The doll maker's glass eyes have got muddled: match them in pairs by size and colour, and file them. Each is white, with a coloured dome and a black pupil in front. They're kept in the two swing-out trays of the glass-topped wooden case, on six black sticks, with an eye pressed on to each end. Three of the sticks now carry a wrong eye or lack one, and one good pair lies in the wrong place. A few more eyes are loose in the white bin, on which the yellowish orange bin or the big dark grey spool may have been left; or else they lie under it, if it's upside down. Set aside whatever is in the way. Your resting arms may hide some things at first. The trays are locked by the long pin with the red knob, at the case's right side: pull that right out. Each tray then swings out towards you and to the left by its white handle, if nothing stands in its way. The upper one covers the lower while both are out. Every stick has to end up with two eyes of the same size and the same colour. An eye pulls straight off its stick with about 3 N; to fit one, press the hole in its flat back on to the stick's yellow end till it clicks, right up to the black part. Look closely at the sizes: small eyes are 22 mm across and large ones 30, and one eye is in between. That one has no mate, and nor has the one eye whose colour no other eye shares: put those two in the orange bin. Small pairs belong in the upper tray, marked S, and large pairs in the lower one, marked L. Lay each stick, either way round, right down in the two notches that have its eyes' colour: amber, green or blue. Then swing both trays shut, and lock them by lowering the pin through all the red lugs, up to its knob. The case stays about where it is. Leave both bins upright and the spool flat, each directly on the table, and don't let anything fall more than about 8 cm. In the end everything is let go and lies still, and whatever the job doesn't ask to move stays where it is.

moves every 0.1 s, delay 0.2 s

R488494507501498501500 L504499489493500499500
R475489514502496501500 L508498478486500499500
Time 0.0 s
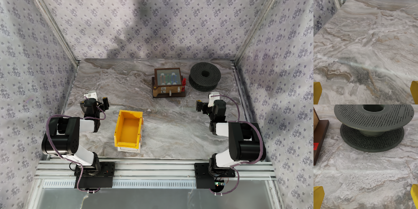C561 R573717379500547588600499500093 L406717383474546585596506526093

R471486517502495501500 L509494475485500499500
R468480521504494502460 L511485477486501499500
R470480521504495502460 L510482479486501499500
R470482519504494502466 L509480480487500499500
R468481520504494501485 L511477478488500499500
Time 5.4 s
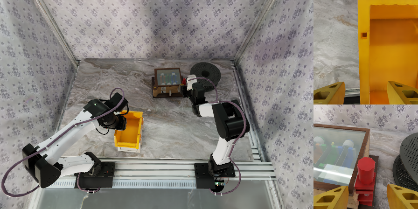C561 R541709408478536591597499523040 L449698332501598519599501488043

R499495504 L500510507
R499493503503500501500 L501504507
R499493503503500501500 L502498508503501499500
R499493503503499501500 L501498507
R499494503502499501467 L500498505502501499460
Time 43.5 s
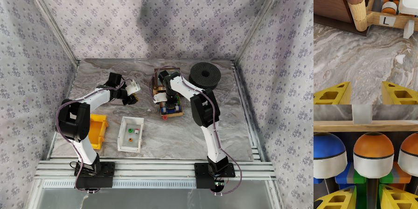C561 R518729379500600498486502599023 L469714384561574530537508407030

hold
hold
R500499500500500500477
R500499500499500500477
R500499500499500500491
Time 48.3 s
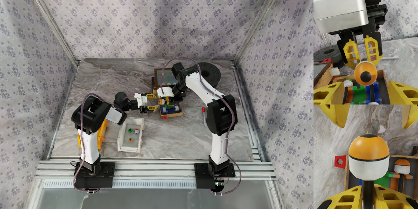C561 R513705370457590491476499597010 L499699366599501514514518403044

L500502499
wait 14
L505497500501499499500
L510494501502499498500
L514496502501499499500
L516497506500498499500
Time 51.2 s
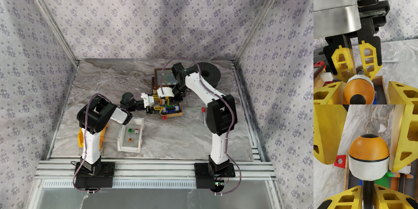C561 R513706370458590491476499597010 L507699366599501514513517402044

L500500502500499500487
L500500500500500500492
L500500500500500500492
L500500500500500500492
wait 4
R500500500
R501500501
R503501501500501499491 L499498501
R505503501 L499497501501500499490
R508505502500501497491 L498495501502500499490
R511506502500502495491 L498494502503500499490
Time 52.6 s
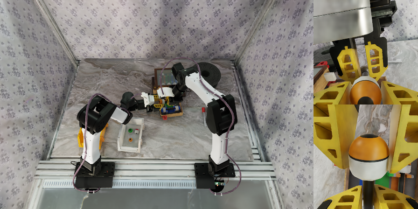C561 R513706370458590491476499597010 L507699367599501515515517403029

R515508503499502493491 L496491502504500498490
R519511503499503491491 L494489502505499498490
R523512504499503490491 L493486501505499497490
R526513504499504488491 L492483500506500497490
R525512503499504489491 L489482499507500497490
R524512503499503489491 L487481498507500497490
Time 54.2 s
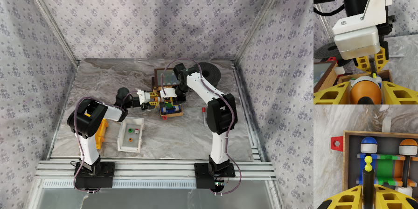C561 R520710371467594491480502598010 L499697369598511517514519403029

L478516501495503520490
L476514503496502521490
L474518502494502523490
L472523502493502525490
L469525501492502527490
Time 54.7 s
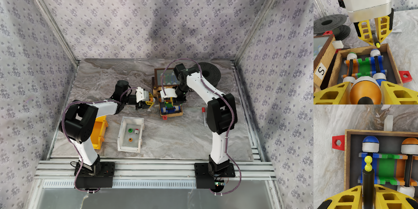C561 R520710370468594491480503598010 L493703373592536515510515402029

L467526500491503528490
L466527500490503529490
L464531500489503529490
L464533498488503530490
L464531497488503530490
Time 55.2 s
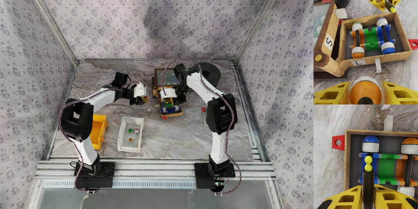C561 R520710370468594491480503598010 L483708379576563514505514401029

R497501511504502493491 L465528498488503529490
R495503521507504485491 L464526498488503529490
R493506527509506479491 L463525499488501529490
R491508525510506476491 L463525499487500529490
R492511521509505479491 L468524499488500525490
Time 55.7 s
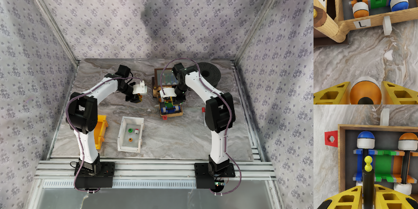C561 R519712375477597494481501598010 L474715384550586509501510400029

R495511519507505483491 L474524499489501521490
R499507516506504489491 L481519495491501515490
R502506510504504492491 L487517491492502510490
R502505503503503495491 L492515490493502506490
R501506501502502496491 L495514491494502504490
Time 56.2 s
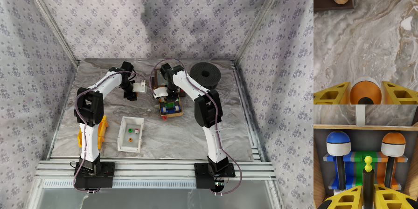C561 R517718381494600499483500599010 L466721389529595505501505400029

R500508500502502497491 L497514492494502502490
R500510499501502497491 L498513492495502502490
R499511500502502497491 L498514493495502501490
R498510502502502498491 L499514493495502501490
R497511502503502498491 L498516493495502501490
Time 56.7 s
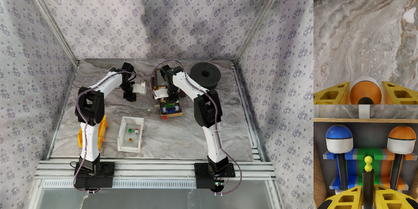C561 R518720379497600497484503599010 L465723388527596504501504400029

R496508504503501499491 L499515493495502501490
R496506504504501499491 L499512493496502501490
R495503506504501499491 L498511492496502501490
R495502505504501499491 L498511493496502501490
R495502505504501499491 L498511492496502501490
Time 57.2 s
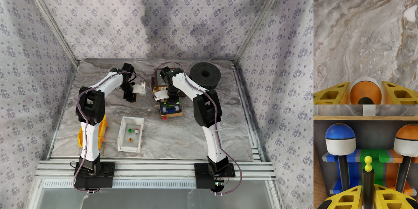C561 R519722378498600496484504599010 L465724388527596503501503400029

R496502505504501499491 L498511492496502500490
R496501505503501499491 L498510492496502500490
R498501503 L499508494496502500490
R499501502 L501504496
R499500502 L502500498
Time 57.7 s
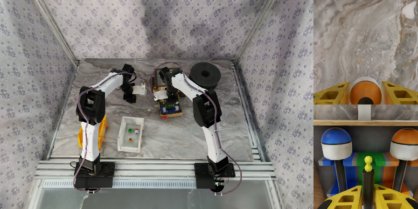C561 R518723379498600498485502599010 L465727387526597501500501400029

L502497499
L502496499
L502496499
L502496499
L502497500
L501497500
L501497500
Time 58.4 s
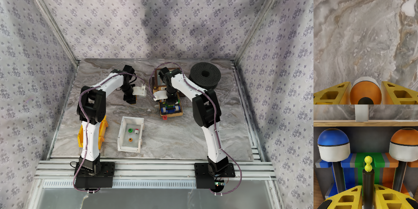C561 R518723379499600498485502599010 L465728387526597500499500400029

L501497500
L501497500
hold
hold
hold
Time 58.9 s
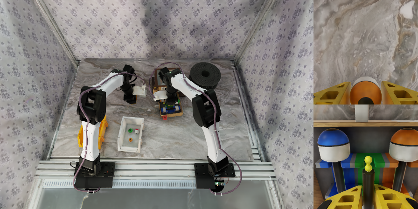C561 R518723380499600498485501599010 L465727387527596499499500400029

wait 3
R500503502501500500491 L500508502501499503490
R499507504502501501491 L500517503502499506490
R499513504 L499522502501499506490
R499520503 L498527501500499506490
R502524497499501499491 L497525500500499505490
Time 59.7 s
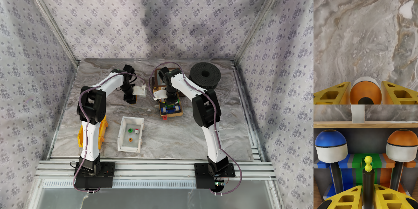C561 R517723381497600501485499599010 L465728386526597499499499400029

R504525494497501498491 L496520500501499505490
R504518495 L496516501501498505490
R503514496 L496514501501498505490
R503512497 L496514501501499504490
R502512497 L497514500501499504490
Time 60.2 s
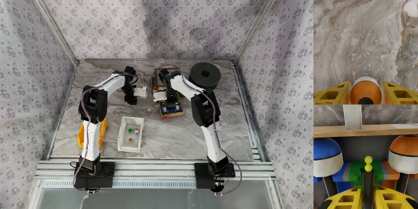C561 R517727381498600500485500599010 L465731386525597499498499400029

R502512497 L497513500500499504517
R502512497 L498509500500499503517
R502510497 L498504501500499501513
R502503498
R502503498
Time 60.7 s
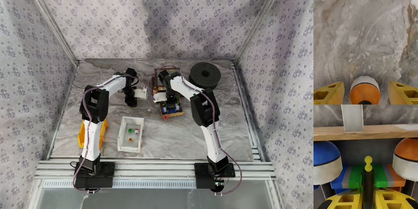C561 R517729380499600499485500599010 L465734387521598500499500400045

R502503498
R502503498499500500514
R502503498499500500508
R502503498499500500506
R502502498
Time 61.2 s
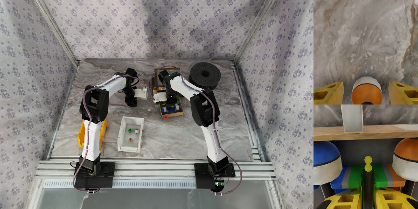C561 R517730380499600500485500599020 L465734387521598500499500400046

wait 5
L498485498500501500500
L496470498
L496470498
R501485497 L496465500
R503470495 L494463502
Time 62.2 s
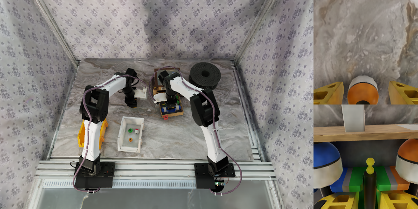C561 R518730380499600499485501599018 L464733385520598497499497400046

R503467494 L494464502503500499500
R501457496 L496465505504500499500
R501450496501500501500 L497469507505501499500
R500449498502504501500 L498472507505501499500
R500451500503508502500 L498474506505501499500
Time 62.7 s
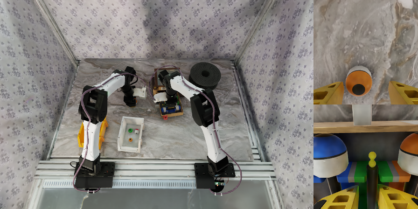C561 R518727379500600497485503599018 L463730385520598496500496400046

R499460502504513504500 L498475506505501499500
R498466504504517505500 L498475506505501499500
R496469505505519506500 L498475507505501499500
R496470507505521506500 L498475506505501498500
R495470509505524507500 L499477506505501499500
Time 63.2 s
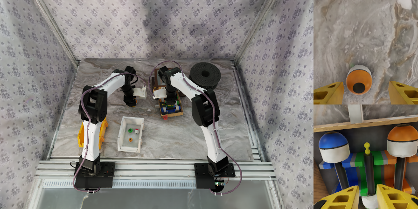C561 R518722379500600496497504600018 L463729385520598496500496400046

R495469511506527508500 L499485504503501499500
R495470512506530508500 L499495502
R495471513506531508500 L499503499
R494471513506531508500 L499505498
R494470513507531508500 L500505499
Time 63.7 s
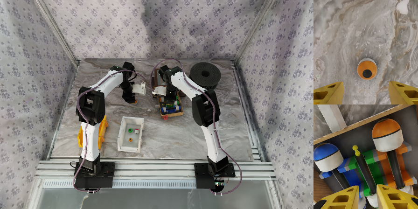C561 R518721380498600497526504596018 L463722387521598501499501400046

R494471513507531508500 L500505499
R494471514507531508500 L500505499
R494470514507531508504 L500505499
R495470514507531507500 L500505499
R495470514507531507500 L500504499
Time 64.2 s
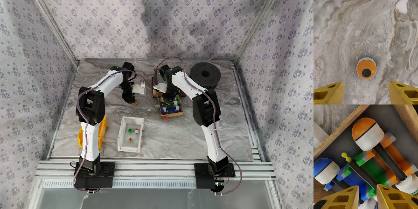C561 R517721381496600497557505582019 L463722387521598500498501400046

R494470514507531507500 L500505499
R494469515507531508500 L500504499
R494469516507531508500 L500504499
R494469516507531508500 L500504499
R494469516507531508500 L500504499
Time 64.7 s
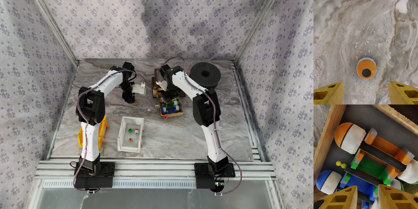C561 R517721381495600497582506557021 L463722387521598500498501400046

R494470515507531508500 L500504499
R494470515507531508500 L500504499
R495469516507531507500 L500504499
R495469516507531507500 L500503500
R496469516507532507500 L500502501
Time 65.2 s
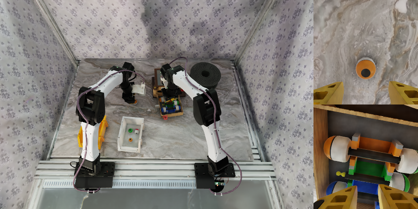C561 R517720382493600498596507526021 L463722386521598500499500400046

R496470515507532507500
R497470515507531507500
R497470516507531507500
R497469515507531507500
R497469515507531507500
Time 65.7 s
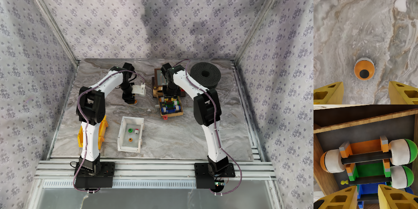C561 R517720383492600500599508492021 L463723386521598499499499400046

R496469515507531507500
R496469516507531507500
R497468516507531507500
R497468516507531507500
R497468517507531507500
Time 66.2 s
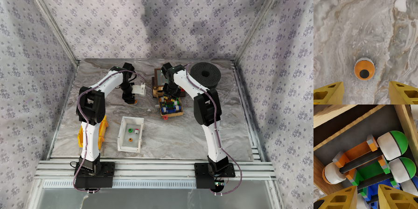C561 R517720384492600501590508458021 L463723386521598499499499400046

R497468517507531507500
R496468516507531507500
R497469516507531507500
R496469515507531507500
R496469515507531507500
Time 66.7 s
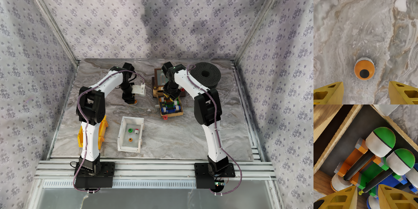C561 R517719385491600502571508430021 L463723386521598499499499400046

R496468515507531507500
R496468514507531507500
R496468515507531507500
R496468515507530508500
R498475512506528506500
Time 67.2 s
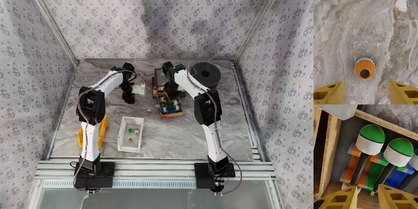C561 R517719386491600503543507410021 L463723386521598499499500400046

R499481509504524505500
R500483507504518504500
R501488505504512503500
R500491505504508503500
R500491506504505503500
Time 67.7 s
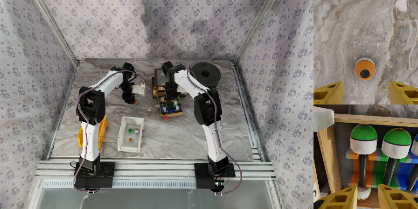C561 R516720387490599504519506402021 L463723386521598499499500400046

R499490507505504503500
R499491507505503503500
R499493506504503502500
R498493506504503502500
R498492506504503502500
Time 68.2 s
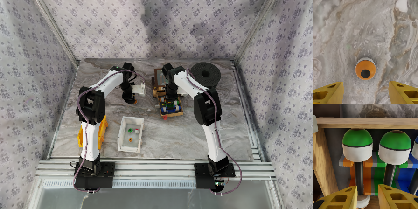C561 R516723386490599504517505402021 L463723386521598500499500400046

R499492505504502502500
R499491505503502502500
R499489505503502502500
R499488506504502502500
R499488506504502502500
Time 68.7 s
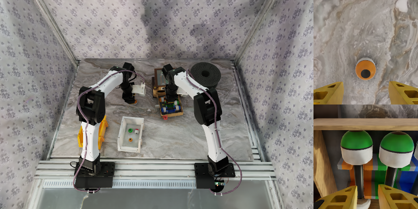C561 R516724386490599504516506401021 L463723386521598500499500400046

R499489506504501502500
R499489505503501501500
R500489504503501501500
R500489503
R500489503
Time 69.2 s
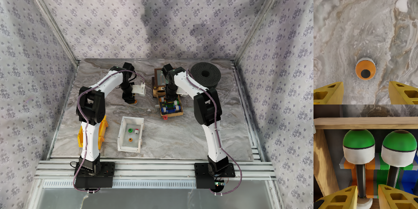C561 R516724387490599505515507401021 L463723386521598500499500400046

R500492503
R500496502
hold
hold
hold
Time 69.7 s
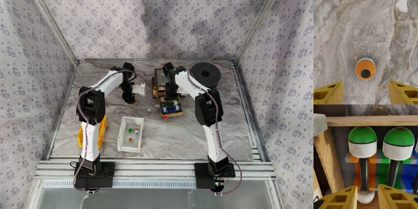C561 R516721388489599508514509401021 L463723386521598500499500400046

hold
R499502500
R500502499
R500503499
R500503498
R500503499
R500507502500499500500
R500512506501498501500
R499517506
R498523505
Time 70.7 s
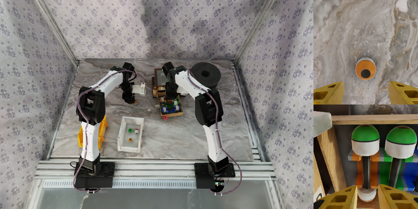C561 R516720389488599509514511402021 L463723386521598500499500400046

R499529501498498499500
R500534496496498498500
R501533495495498497500
R501531494495498497500
R501526494496498498500
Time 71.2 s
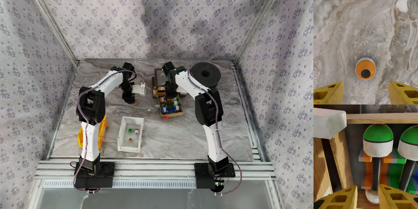C561 R515722391487598512513514402021 L463723386521598500499500400046

R501523494496498498500
R501522494496498498500
R501520494496498498500
R501519494496498498478
R501514495497498498478
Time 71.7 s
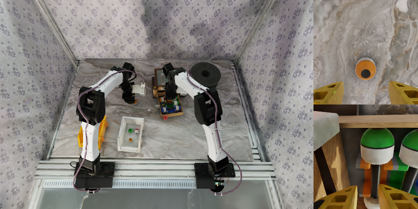C561 R515725391487599511513512402021 L463723386521598500499500400046

R500509498499498499492
R501511498
R501511498
R501511498
R501510498
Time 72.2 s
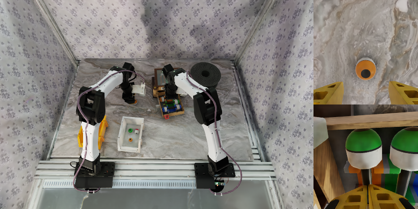C561 R516726390488599509515511402000 L463723386521598500499500400046

R501510498
R501511497
R501511497
R503496495
R504481493
R504475492497500499500
R504465491
R504456492
R504451494500500499500
R505447494501499498500
R507455489503495492500
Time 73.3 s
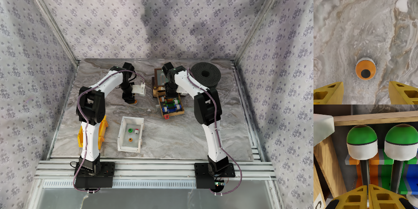C561 R516720389489599507515509401000 L463723386521598500499500400046

R509465483504492486500
R510471477505489482500
R508467477507488482500
R509463478509486481500
R511459479512485481500
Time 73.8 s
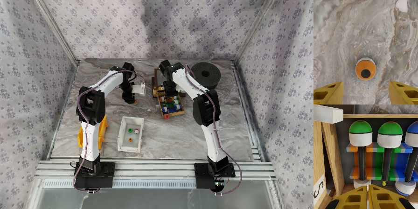C561 R515716386499600508525508404000 L463723386521598500499500400046

R510458478513484480500
R509459477513483479500
R507461480514483479500
R507464480514483479500
R508465482515484479500
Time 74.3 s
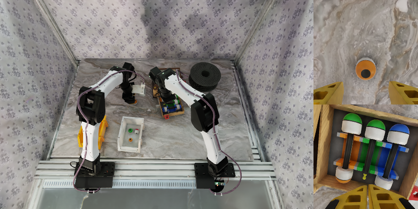C561 R513712377518597519547508412000 L463723386521598500499500400046

R506464484516484480500
R504463486517483481500
R502463487517483482500
R501463487518483482500
R500464488518483483500
